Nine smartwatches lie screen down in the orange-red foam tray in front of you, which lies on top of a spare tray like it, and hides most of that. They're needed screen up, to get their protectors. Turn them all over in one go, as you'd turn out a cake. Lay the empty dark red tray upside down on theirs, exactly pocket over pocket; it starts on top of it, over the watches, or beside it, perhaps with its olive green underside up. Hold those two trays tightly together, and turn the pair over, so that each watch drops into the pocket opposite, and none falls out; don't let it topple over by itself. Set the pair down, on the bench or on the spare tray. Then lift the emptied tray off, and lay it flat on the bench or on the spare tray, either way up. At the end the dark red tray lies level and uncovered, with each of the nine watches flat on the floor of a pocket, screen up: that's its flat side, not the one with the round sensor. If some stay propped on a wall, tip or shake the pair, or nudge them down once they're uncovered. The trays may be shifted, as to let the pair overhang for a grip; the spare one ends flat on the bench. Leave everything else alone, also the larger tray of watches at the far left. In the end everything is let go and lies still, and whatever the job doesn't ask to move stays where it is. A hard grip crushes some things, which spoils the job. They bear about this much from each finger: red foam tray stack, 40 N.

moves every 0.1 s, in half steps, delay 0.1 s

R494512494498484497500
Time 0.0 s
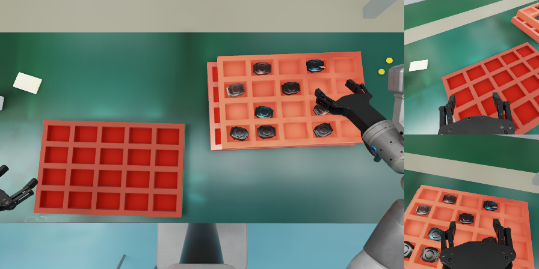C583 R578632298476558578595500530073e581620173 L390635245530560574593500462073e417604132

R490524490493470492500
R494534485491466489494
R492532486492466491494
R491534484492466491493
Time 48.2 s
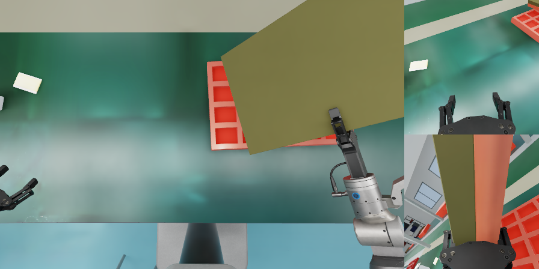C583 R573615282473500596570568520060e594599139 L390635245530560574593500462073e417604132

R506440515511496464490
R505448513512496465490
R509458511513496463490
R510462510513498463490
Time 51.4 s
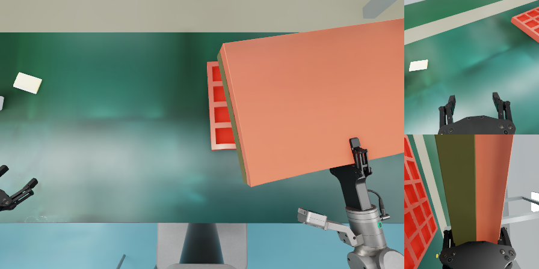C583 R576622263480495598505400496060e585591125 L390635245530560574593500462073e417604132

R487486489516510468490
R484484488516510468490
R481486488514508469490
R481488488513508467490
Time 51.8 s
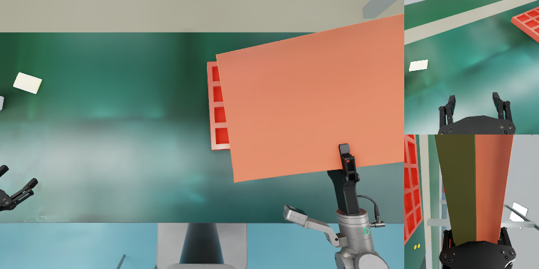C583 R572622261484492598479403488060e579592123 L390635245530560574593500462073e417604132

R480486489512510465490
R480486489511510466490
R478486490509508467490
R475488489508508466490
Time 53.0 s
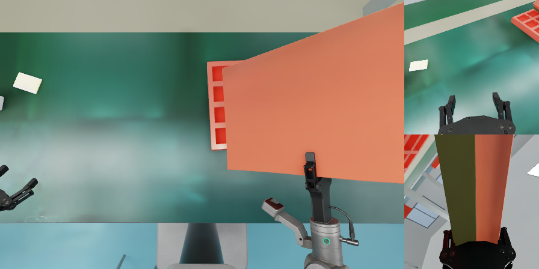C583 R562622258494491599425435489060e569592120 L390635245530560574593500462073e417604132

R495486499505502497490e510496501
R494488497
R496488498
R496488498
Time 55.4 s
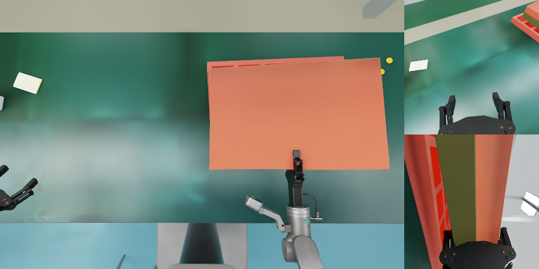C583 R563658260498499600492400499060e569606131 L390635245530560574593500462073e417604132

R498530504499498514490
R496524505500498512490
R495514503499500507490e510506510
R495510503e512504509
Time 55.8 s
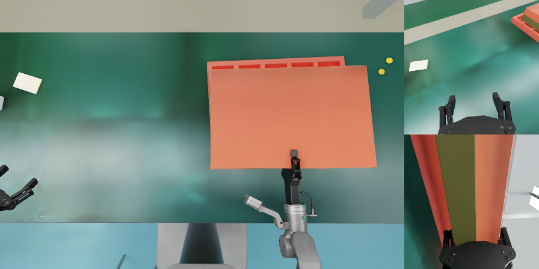C583 R563663260498500600500400500060e569608134 L390635245530560574593500462073e417604132

R495510503
R497514502
R498510501
R497510502
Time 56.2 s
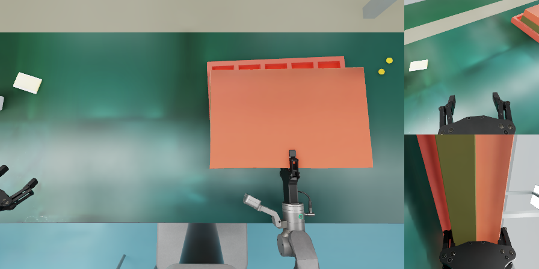C583 R563665260498501600499400500060e570609135 L390635245530560574593500462073e417604132

R495512503
R495508503
R496502500
R496500500
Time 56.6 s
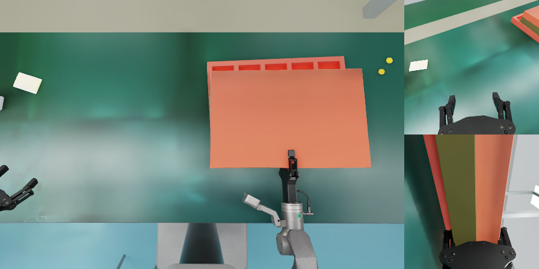C583 R563667260498500600499400500060e569610136 L390635245530560574593500462073e417604132

R496500500501498502514
R496500500501498502513
R497500502501498502510
R498506501
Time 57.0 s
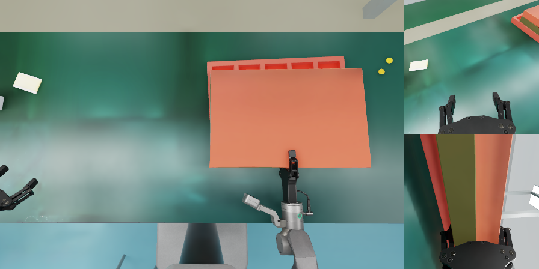C583 R563666260497499600500400499072e569610136 L390635245530560574593500462073e417604132

R500506500
R500504500
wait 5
R501500469
R502500439
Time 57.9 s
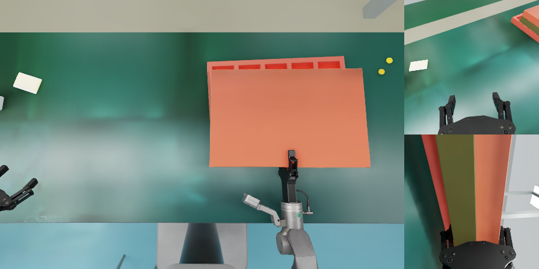C583 R562666259497498600500400498072e569609135 L390635245530560574593500462073e417604132

R503506420
R503506448
R513506451
R525500440497498499500
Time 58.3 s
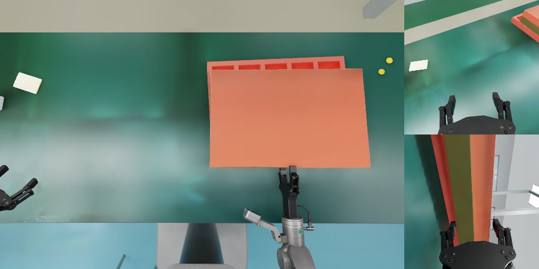C583 R563666248497498600501400498072e570604130 L390635245530560574593500462073e417604132

R527504439
R545504465495500499500
R564500487493498499500
R574496497495498499500
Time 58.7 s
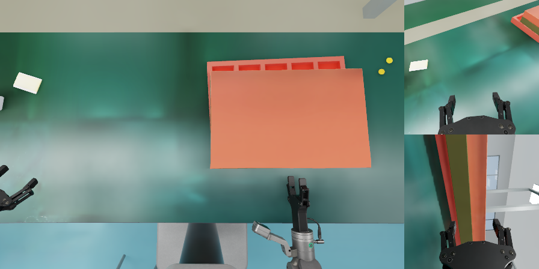C583 R574665241496501600501400501072e575599127 L390635245530560574593500462073e417604132

R546500497
R547502494495498499500e532486503
R562502495493498499500e541480504
R575498494494496497500
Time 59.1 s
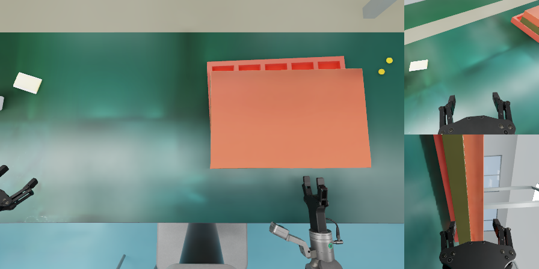C583 R585663241494503600501400503072e581597128 L390635245530560574593500462073e417604132

R544502493
R549502493
R562500495495498499500
R579498497494498497500
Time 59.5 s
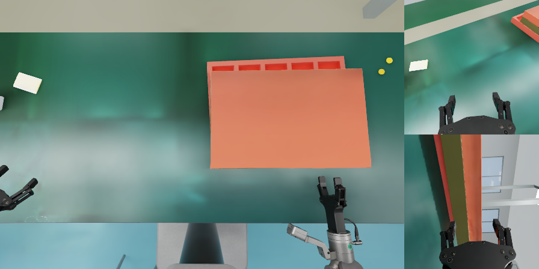C583 R597662241493505600501400505072e588594129 L390635245530560574593500462073e417604132

R548502496
R547502494495498499500
R562500495493498499500
R579498497494498497500
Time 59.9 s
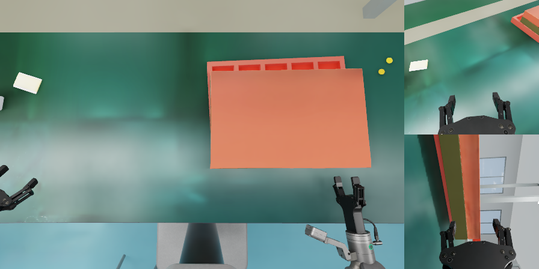C583 R608661241491508599500400508072e593592132 L390635245530560574593500462073e417604132

R548502496
R549502497496498498484
R562498499495496499484
R580496503494496497489
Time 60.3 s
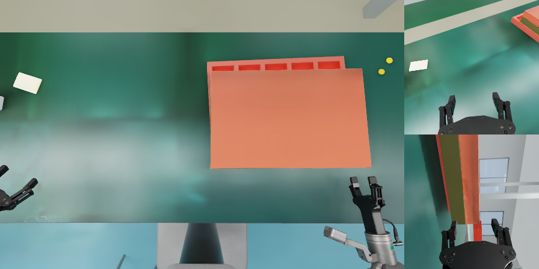C583 R617661241489510599500401510059e598590135 L390635245530560574593500462073e417604132

R549498502
R540500521491496496480
R543502540485492497480
R551494549485490495488
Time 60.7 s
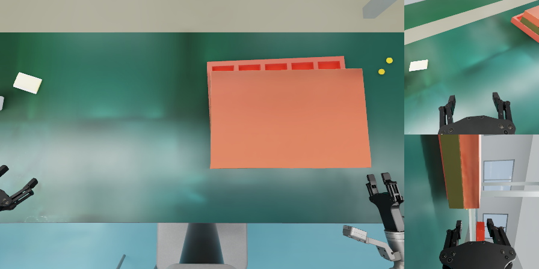C583 R627661246485517597498401517039e604588140 L390635245530560574593500462073e417604132

R528498558483490494481
R508500567481490495483
R495496572484488496489
R498498545491492496500
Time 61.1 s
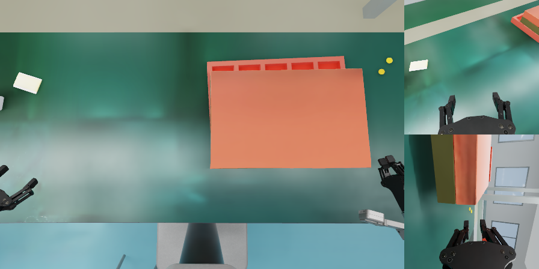C583 R630661259479530593493405529021e611586148 L390635245530560574593500462073e417604132

R495500544489492497486
R495508556482492496486
R496496574483490494492
R496496546489492497500
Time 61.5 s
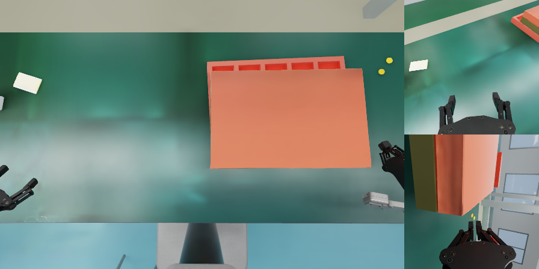C583 R629661270474540588489408539005e615586155 L390635245530560574593500462073e417604132

R494500538487494494496
R491514537479494491500
R486502545483492494500
R492500530488494495500
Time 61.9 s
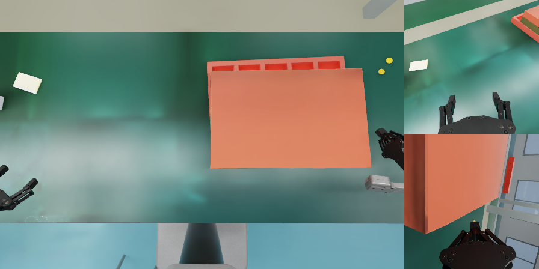C583 R627662278472551581484414548000e618585162 L390635245530560574593500462073e417604132

R494504522488496495500
R492508518488496495500
R492504518491496496500
R495504515491498496500
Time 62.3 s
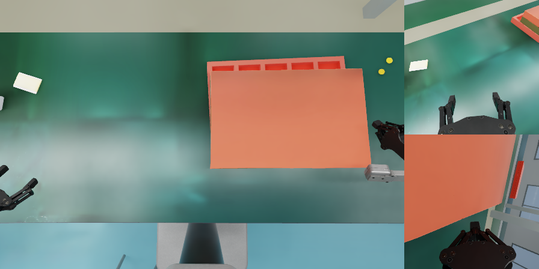C583 R625662282471557576480418554000e619584167 L390635245530560574593500462072e417604132

R495504512491498496500
R497502511494498497500
R497504511494498497500
R497506511492498498500
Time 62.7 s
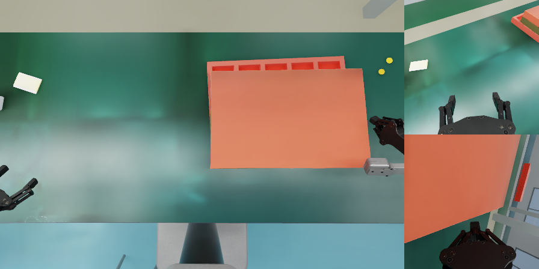C583 R624663285471562573477422558000e620584170 L390635245530560574593500462072e417604132

R499504507
R503502501
R504504495
R504504495
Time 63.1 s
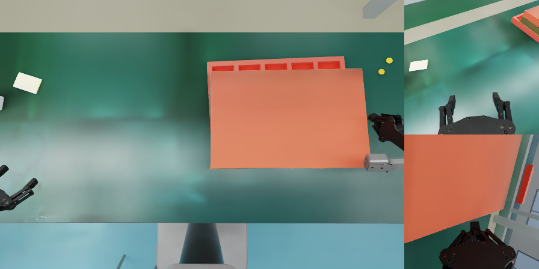C583 R623662286470563572476423559000e620584172 L390635245530560574593500462072e417604132

R504506495
R503506494
R502504496
R502502496
R502500499
hold
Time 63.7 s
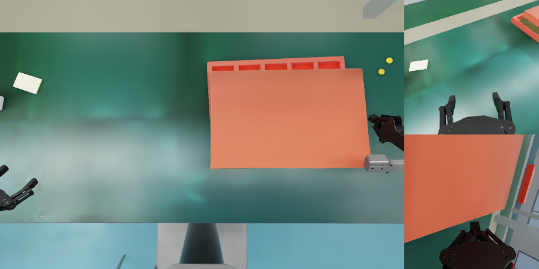C583 R624663286471564571476423559000e620584172 L390635245530560574592500462072e417605132

hold
L501504502e501502502
L508514507498502501500e500506504
L519530517497504502500e500510512
L531544526496508505500e499516519
L544554533494512506500e499520523
L555562540495514507500e499524531
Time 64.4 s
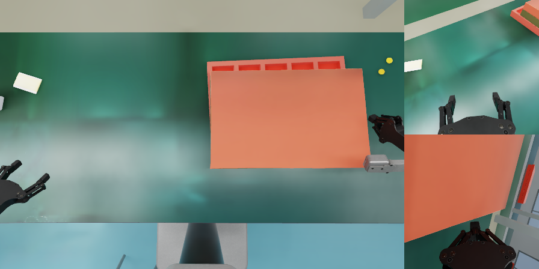C583 R624663286471564571476423559000e620584171 L397645250532564570590503456072e418608136

L566566547496518509500e501528534
L582568550495522512500e499530539
L592566556497526515500e500530544
L604562558500530516500e500530548
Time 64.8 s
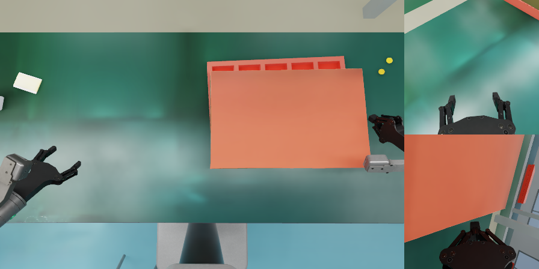C583 R624663286471564571476423559000e620584171 L413660260535570562581511442072e418614144

L613556560502534520500e499530551
L620548561505536525500e499528556
L626536559509538527500e500526557
L631526557511542528500e501524559
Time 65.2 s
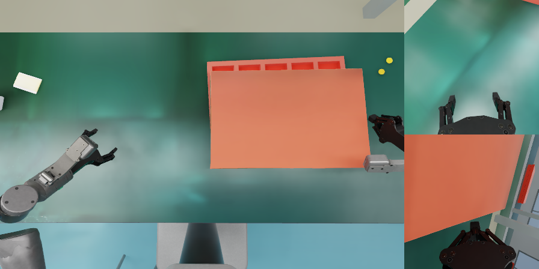C583 R624663286471564571476423559000e620584171 L433669270535575556563525427072e418619153

L633516556517544530500e501522559
L633506551521544532500e501518559
L632498542522544531500e500514557
L629490537527544531500e499512556
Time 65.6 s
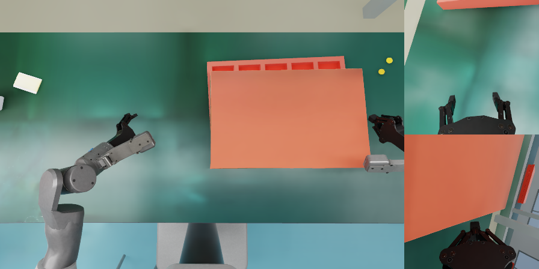C583 R624663286471564571476423559000e620584171 L461670282534575557525551418072e418623166

L623486529528544530500e500508553
L619482520527542528500e501506550
L609478514527538526500e500504548
L600478505527536524500e500502544
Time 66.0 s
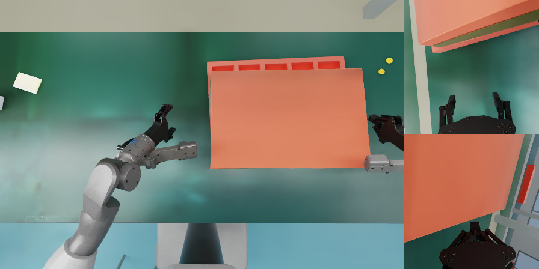C583 R624663286471564571476423559000e620584171 L481667286535571561494567426072e418624175

L586480502525532520500e500500537
L574484497522528518500e500500532
L560484496518522515500e500500528
L543490494512516509500e499500519
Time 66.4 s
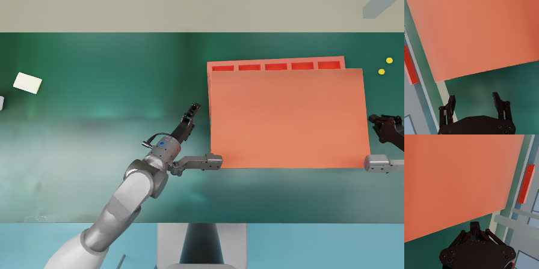C583 R624663286471564571476423559000e620584171 L497663286538565565471576441072e418624181

L524494498507510505500e499500510
L509500500504504502500e500500504
hold
hold
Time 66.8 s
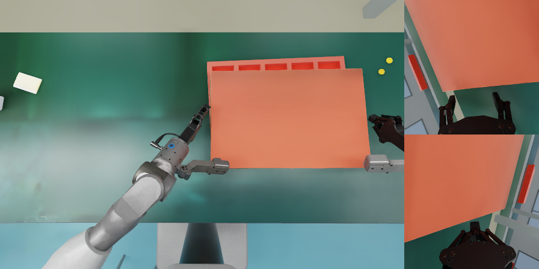C583 R624663286471564571476423559000e620584171 L500662285540564566467577445072e418624183

hold
hold
R497502499 L503502498500500500460
R496502500 L507502496500500500460
R495502499 L510502494500500500460
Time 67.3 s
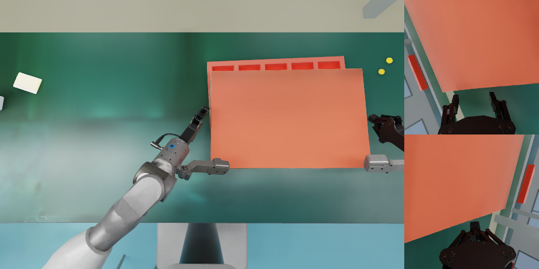C583 R623663286471564571476423559000e620584171 L500663285540564566467577445040e418624183

R495502499 L510502494500500500460
R496502498 L507502496498500501471
L503502498498500501489
hold
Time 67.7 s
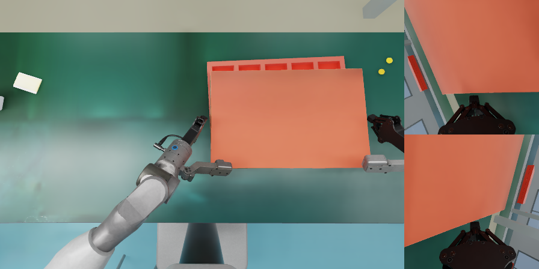C583 R623663285471564571476423559000e620584171 L501663285539564566467577445000e419624183

R497502499 L504500500
R493502499 L507500501
R490502499 L509500500
R490500499 L509500500
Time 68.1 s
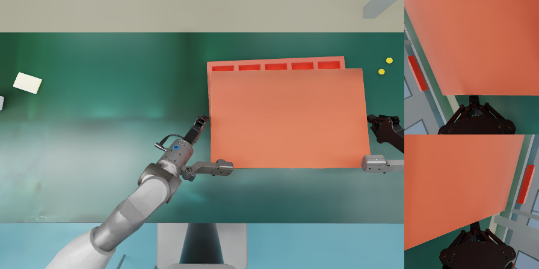C583 R622663286471564571476423559000e620584171 L502663285539564566467577445000e420625184

R493500499 L509500500
R493502499 L509500500
R490502499 L511500499
R487500498 L512500498
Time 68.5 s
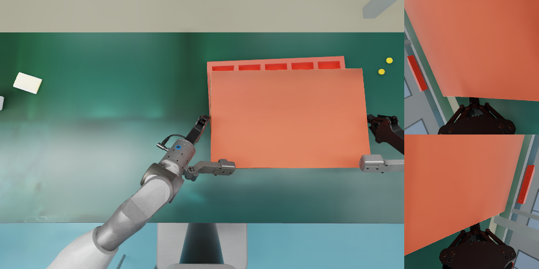C583 R621663286472564572476423559000e620584170 L503663285538564566467576445000e421625184

R483500498 L517500497
R481500499 L518500495
R480500497 L517498493
R480500497 L517498493
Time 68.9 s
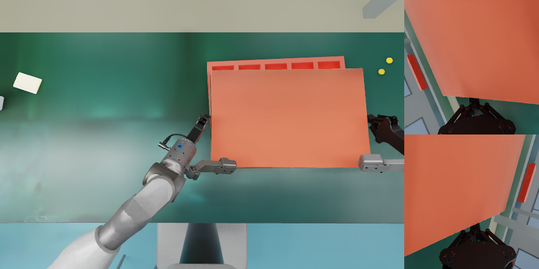C583 R622663286473564572476423560000e620584170 L503663286537564567467576445000e422625184

R480500497 L517498493
R481500499 L516498491
R479500500 L516498491
R478500498 L516498491
R480500497 L516498491
R480500497 L516498491
R451478498 L488476491
R423456498 L459454489
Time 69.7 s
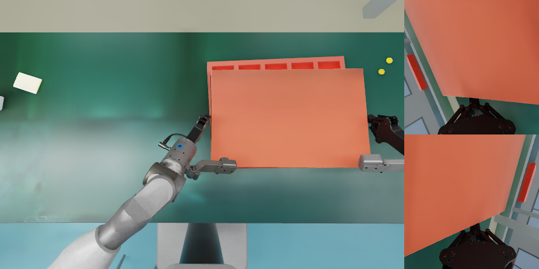C583 R620662285474565572477424560000e620583169 L502663285537565566466576444000e420625184

R425466497501492502500 L460460495
R442490496501492502500 L479480496502504496500
R450500496 L486492492500504496500
R450500496 L484492493
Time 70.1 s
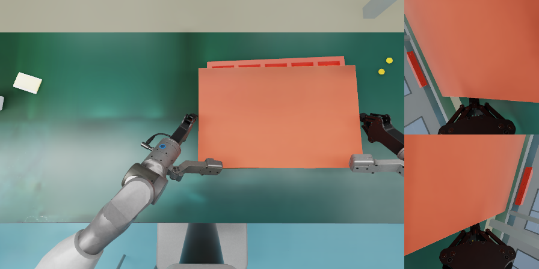C583 R611658286473564572476423559000e620581166 L493659285537565566467576444000e414622182

R450500496 L485490495
R450500496 L485492495
R450498496 L485492495
R454500496 L490492494
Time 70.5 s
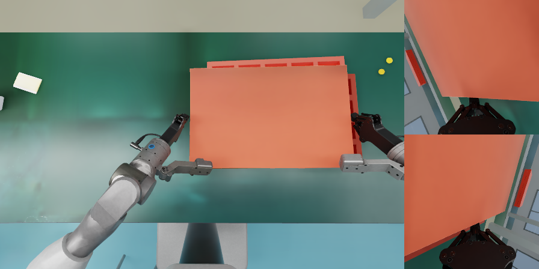C583 R605658286473564572476423559000e620582165 L486659285537565566467576444000e409620180

R454500496 L490490494
R452498497 L487490494
R448496497 L484492493
R450498496 L485492495
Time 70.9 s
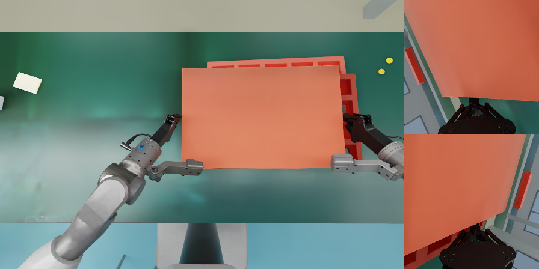C583 R599658286473564572476423560000e619583165 L481659285537565566467576444000e406618178

R451498498 L485492495
R451496498 L487492494502502496500
R449494499 L486492492
R453496499 L489492493
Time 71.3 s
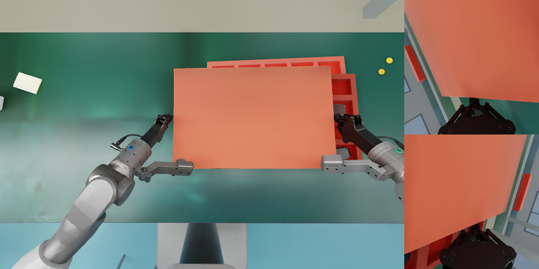C583 R593658285473565571476424560000e619584164 L475659284537565567467576444000e402616176

R453496499499494503500 L490492494501502497500
R452496500 L488492495
R450494501 L487492494
R449494499 L485490495500502496500
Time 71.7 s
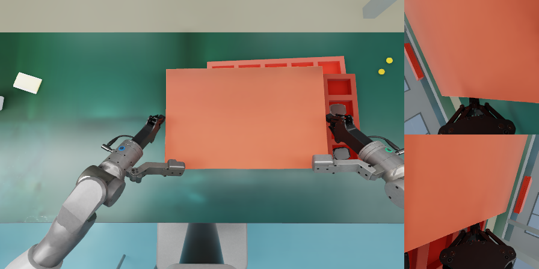C583 R588659285473565571475424560000e618585165 L469659284536565567467576444000e399613174

R451494498 L487492494
R451494498 L487492494501500497500
R451494498 L487492494
R453494499 L490490494
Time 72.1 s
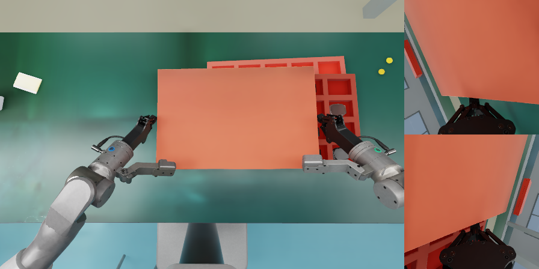C583 R582658285473565571475424560000e617587165 L463659284535565567468576443000e396611172

R453494499 L490492494
R452494500 L490492494
R451494498 L485492495501502497500
R449492499502496503500 L485494495
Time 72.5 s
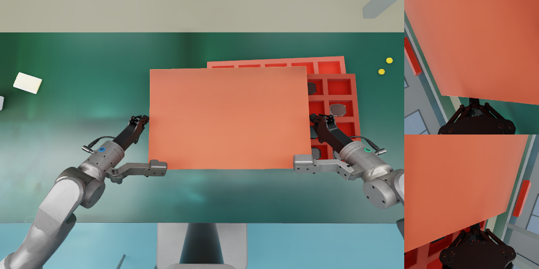C583 R576659285473565571475424560000e616590165 L458658284535565568469576443000e393608170

R451494498 L487494494
R449492499502496503500 L485494495500500496500
R448492497502496503500 L484496493
R452492497500494504500 L489496493
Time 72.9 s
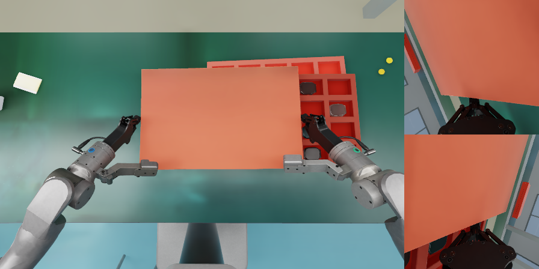C583 R570658285473565571475424560000e614592166 L452658284534565568470576443000e390605168

R452494497500494504500 L490496494
R452494500 L488494495
R448494497 L485494495501502497500
R450492496 L485496495
